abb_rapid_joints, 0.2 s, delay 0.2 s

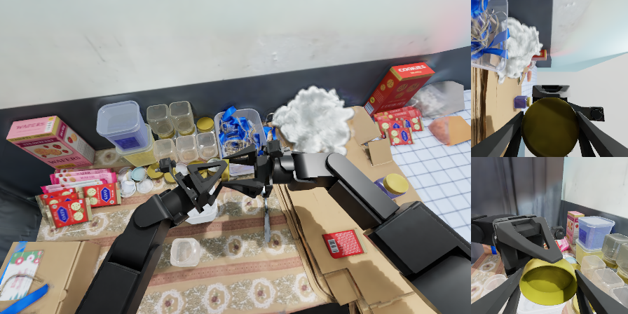R joints -16 20 36 -87 -24 58 -3, 423 41 216, -1 100 1, 100 1 0, 56. L joints -16 -12 -14 109 97 1 -35, 424 53 213, 62 -78 0, 0 -1 100, 56. Torso joints 212. Base. Camera 220 24 629, 50 0 -86, -1 -100 0
T_ROB_R: MoveAbsJ [-15.9,20.4,36.5,-87.0,-23.7,57.9,-3.0], vmax, fine, tool0;
T_ROB_R: g_MoveTo 56.0;
T_ROB_L: MoveAbsJ [-15.9,-12.4,-13.6,109.2,97.4,0.6,-35.0], vmax, fine, tool0;
T_ROB_L: g_MoveTo 55.9;
Set_torso [211.7];
Set_base [0.0,0.0,0.0];

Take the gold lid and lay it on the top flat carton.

T_ROB_R: MoveAbsJ [-15.9,20.4,36.5,-87.0,-23.7,57.8,-2.7], vmax, fine, tool0;
T_ROB_R: g_MoveTo 50.3;
T_ROB_L: g_MoveTo 75.3;
